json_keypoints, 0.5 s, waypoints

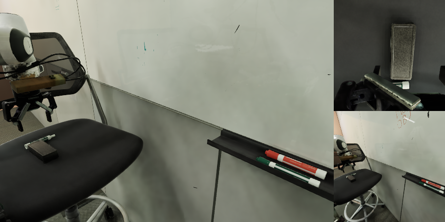R 413 359 -10, 0 0 -100, -100 -1 0, 84. Camera 169 -377 305, 75 55 -38, 59 -81 0
{"arm": {"points": [413.7, 359.1, 110.5, 465.4, 359.2, -9.6, 361.4, 358.4, -9.4]}}

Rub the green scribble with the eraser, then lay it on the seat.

{"done": true}
